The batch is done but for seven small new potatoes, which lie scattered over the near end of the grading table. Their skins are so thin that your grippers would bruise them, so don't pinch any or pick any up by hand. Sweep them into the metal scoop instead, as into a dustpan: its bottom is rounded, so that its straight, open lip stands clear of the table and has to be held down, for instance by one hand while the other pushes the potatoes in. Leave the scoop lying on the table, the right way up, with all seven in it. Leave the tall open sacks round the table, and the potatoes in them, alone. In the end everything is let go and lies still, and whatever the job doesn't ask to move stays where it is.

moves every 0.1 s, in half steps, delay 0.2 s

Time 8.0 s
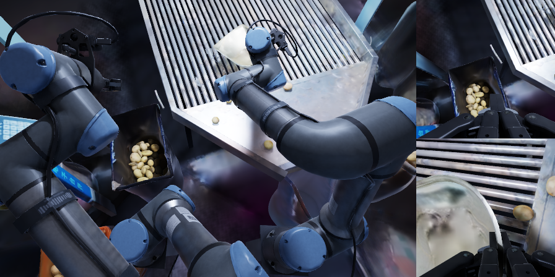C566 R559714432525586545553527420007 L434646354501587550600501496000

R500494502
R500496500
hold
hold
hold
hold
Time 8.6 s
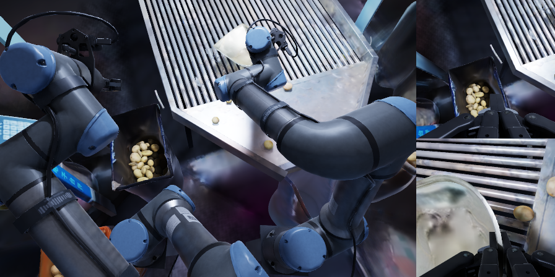C566 R559713432525586545553527420007 L434646354501587550600501496001

R502500502
R510502505498498500493
R523504508494494497493
R539510513490488497493
R551514517488484495493
R563516520486482497493
R572518520484478497493
R582520521484476497493
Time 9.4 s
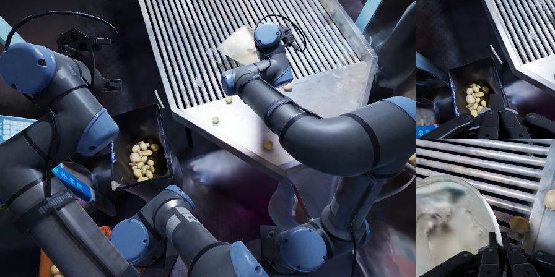C566 R566714435523587543560522423007 L434646354501587550600501496001

R593520520484472497493
R601520519484470497493
R609520518484468499493
R613520516484468499493
R619518513486466501493
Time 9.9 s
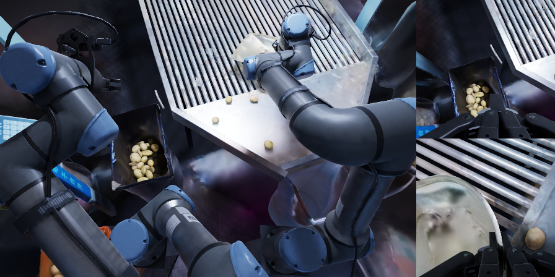C566 R586717439517592536575512435007 L434646354501587550600501496001

R624518509488464501493
R626518503490464501493
R627516499492464501493
R625514495496466504493
R623514491498466504493
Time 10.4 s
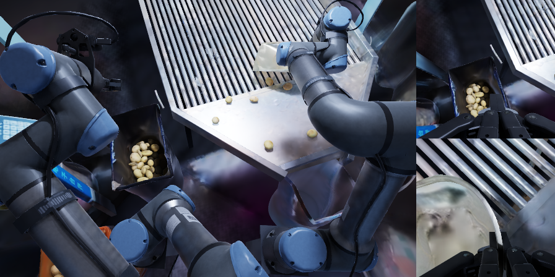C566 R613720441508595531590507457007 L434646354501587550600501496001

R619512489500468504493
R614510486500468502493
R606508483502470502493
R596510480502474502493
R586510482504478502493
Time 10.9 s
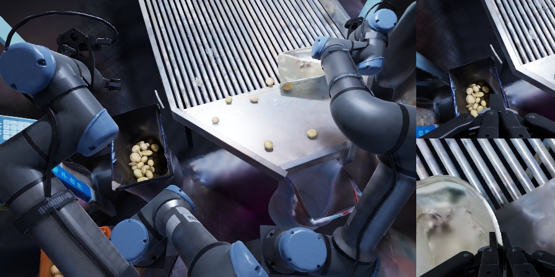C566 R641722439498595531598508482007 L434646354501587550600501496001

R574508482504482502493
R560506485504484500493
R543506488502488500493
R525506492500492500493
R512506497
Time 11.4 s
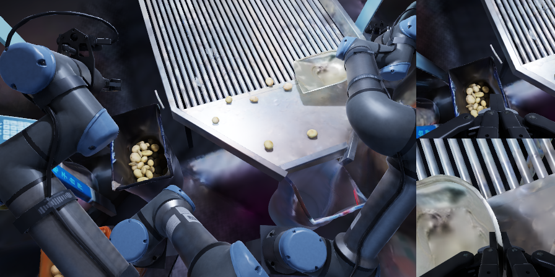C566 R658722435492594533600509498007 L434646354501587550600501496001

R502506498
R500506500
R500506498
hold
hold
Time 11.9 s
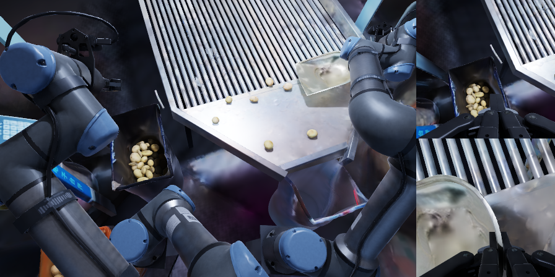C566 R660723435491594533600509500007 L434646354501587550600501496001

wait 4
L501498506
L504496522498500496500
L510494547499500492500
L517494576497500486500
L531498603495502484500
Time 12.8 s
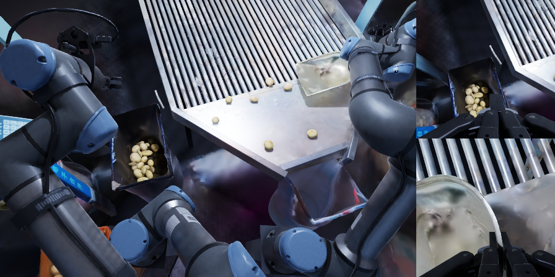C566 R660723435491594533600510500007 L435646357503587550600499496001

L547506629494502479500
L569522651490502477500
L596538667488500475500
L629560680484502475500
L663582681482500476500
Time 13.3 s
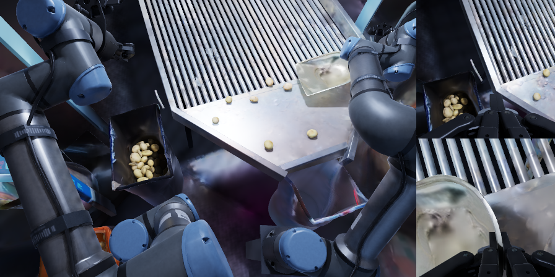C566 R660723435491594533600510500007 L445648384516588545599484496001

L699608676480500478500
L733632659478500480500
L656592594485502487500
L672606576483502488500
L707630565481500488500
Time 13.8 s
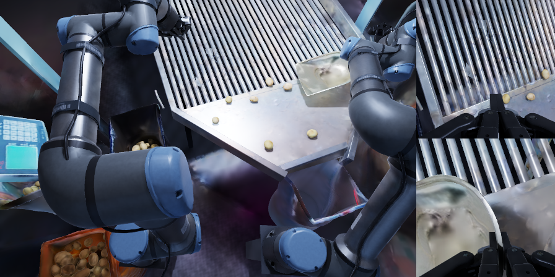C566 R660723435491594533600510500007 L485669422532589532594467499001

L688616555485500491500
L686622529485500493500
L706640510482500494500
L682624506484500495500
L666620489486500497500
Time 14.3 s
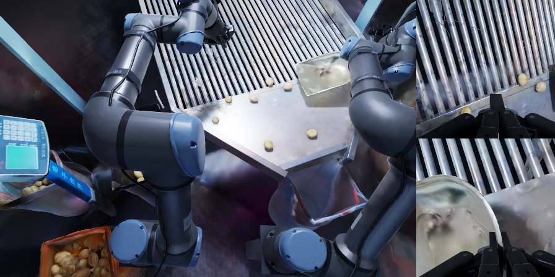C566 R660723435491594533600510500007 L526695434539590521592460503001

L673628473486500497500
L719666453480500496500
L675640447484500497500
L626606455488500499500
L577566469494500499500
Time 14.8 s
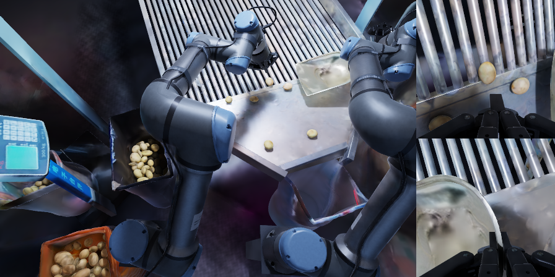C566 R660723435491594533600510500007 L569727429542591509590458509001

L533528485
L508508495
L500504498
hold
hold
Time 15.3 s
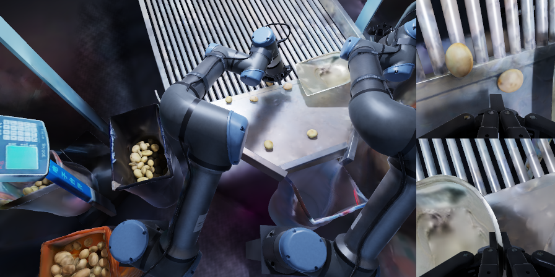C566 R660723435491594533600510500007 L583738424542591505590458511001

L508530505
L521582512
L527602514
L517566510
L506518505
L500506498
L502504502
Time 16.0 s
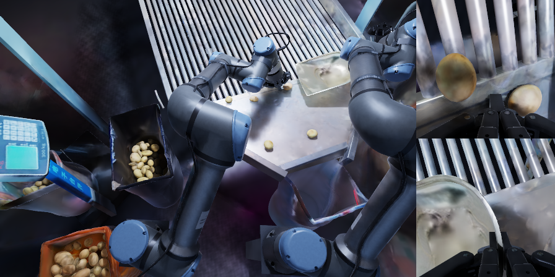C566 R660723435491594533600510500007 L586751425542590505590457511000

L498506498
L498506498
L498504498
L498504498
L498506498
L498506498
L498504498
L498504498
L498506498
L498506498
R498504500 L498504498
R496508500 L498504498
R492516499500502502493 L498500498
R488520499 L498494498
R486524499502502496493 L502494498
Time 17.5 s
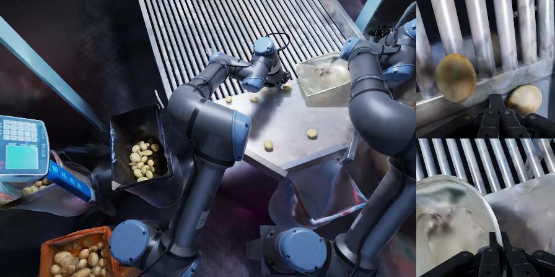C566 R660724435491594533600510500007 L586751426542590506590457511000

R488524499503500488493 L508494501
R488522499503500484493 L514494503
R488514501503500484493 L514498501
R490512499501502486493 L516500501
R492508499501502488493 L518502502
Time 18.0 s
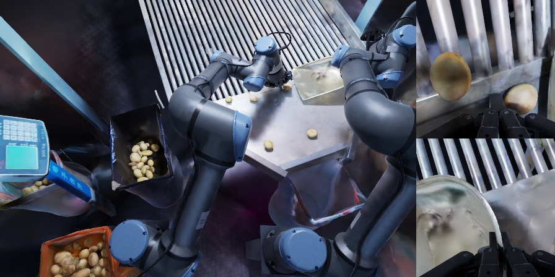C566 R658730434497594534600504499007 L588750426542591505590458511000

R496502502501500492493 L522502504
R496498502 L522502504
R498496502 L522500504
R498496500 L522500502
R498496500 L518500502
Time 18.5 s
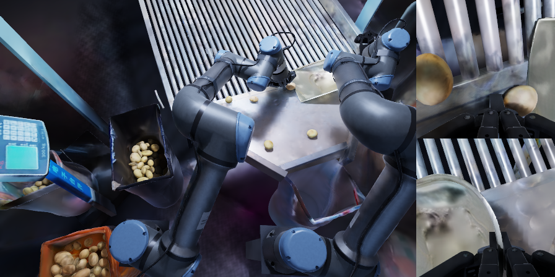C566 R657732434503594535600497499007 L592751426542591505590458511000

R498496500 L514500501
L510500503
L512500503
L512500501
L512500501
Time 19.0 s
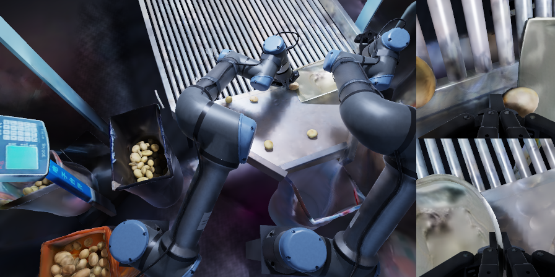C566 R657731434503594535600497499007 L595751427542591505590458511000

L518500502
L522500504
R496498500 L526500504
R494498499500500502493 L526500504
R486496499499500506493 L528494502
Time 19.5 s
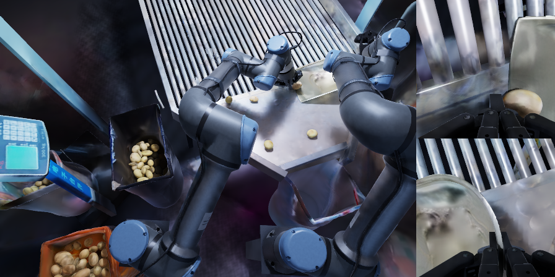C566 R657731434503594535600497499007 L599751427542591505590458511000

R482494498499500508493 L528486502
R478494498 L528482502
R478494498 L526484504
R474498498 L526486504
R476498498 L526486504
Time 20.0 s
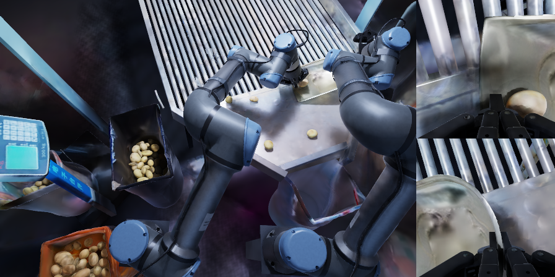C566 R653731434500594534600500500007 L605749428542591505590458511000

R474500498 L528486502
R476500496 L528484502
R478500496 L528486502
R482498498 L526486504
R488498499 L516492501
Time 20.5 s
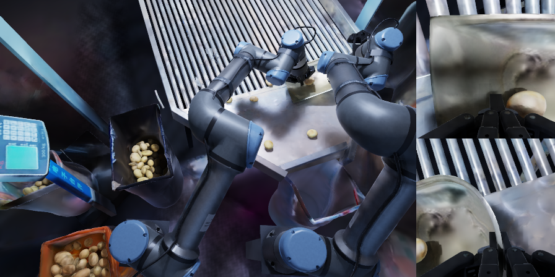C566 R648731433500594534600500500007 L611745428542591505590458511000

R496498500 L506488501
L498484500
R502500500500502502493 L498478500
L496474502
R500500500500502504493 L494476501
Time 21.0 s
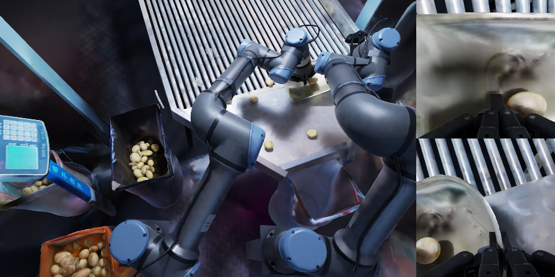C566 R645730433500594534600500500007 L614744428542591505590458511000

L492478501
R500502500500500504493 L492480501
R500498500500500504493 L488478501
R500490500499500506493 L484474501
R500484500499500506493 L480470500
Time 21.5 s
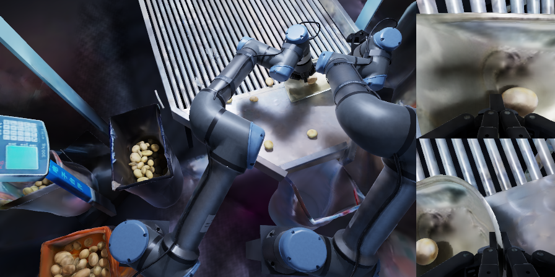C566 R645730433498594535600502499007 L613740428542591505590458511000

R500480500499500508493 L480468500
R500486500 L486478501
R500490500 L494488501
R500496500 L498494502
R500496500 L498494502
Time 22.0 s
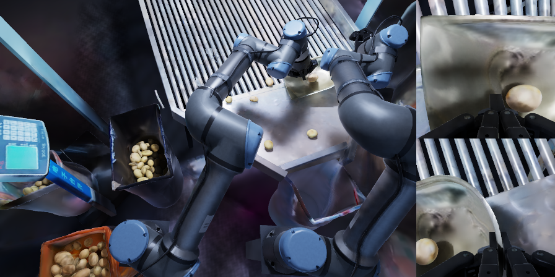C566 R645728433494594534600507499007 L609735428542591505590458511000

L498494502
L498494502
L500496502
hold
hold
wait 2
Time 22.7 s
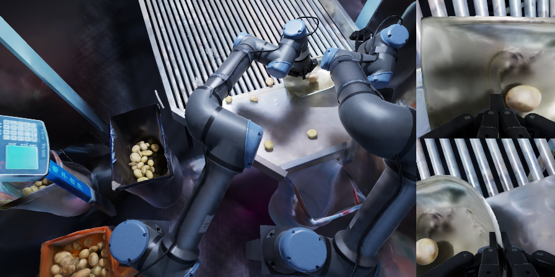C566 R645727433494594534600507499007 L609735428542591505590458511000

L479504506
L426510520500504502500
L359518530500508502500
L311522529500510500500
L298524516500510500500
L319522500500510498500
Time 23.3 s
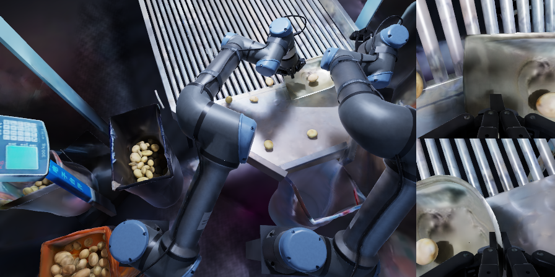C566 R645727433494594534600507499007 L593737432541591504591459508001

L378512493500508500500
L444504495
L488498499
hold
hold
